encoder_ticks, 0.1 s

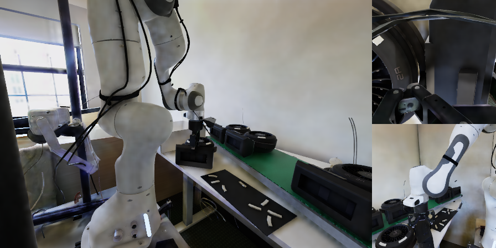R joints 26 -9 4 -155 2 146 -105, 347 204 85, 0 0 -100, -70 -72 0, 78. Camera -75 -438 381, 48 85 -20, 87 -49 1
2348,1947,2099,285,2067,3714,850,78

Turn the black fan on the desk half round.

2348,1927,2098,286,2070,3704,849,65
